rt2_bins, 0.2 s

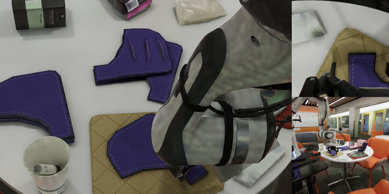R 446 -4 25, 0 1 -100, -54 84 1, 86. Camera -14 191 871, 60 -9 -79, -5 -100 8

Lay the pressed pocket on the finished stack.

0 128 128 124 128 128 129 4
